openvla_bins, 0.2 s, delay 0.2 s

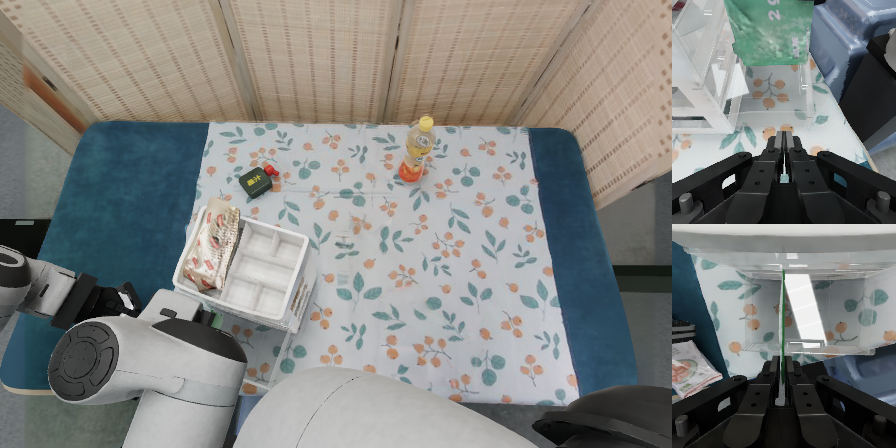R -253 232 646, -6 33 94, 95 31 -5, 5. L -381 201 737, 68 48 56, -30 88 -38, 2. Camera 869, -1 -40 -92

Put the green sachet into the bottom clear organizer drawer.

128 134 141 128 128 128 0 128 128 128 128 128 128 0
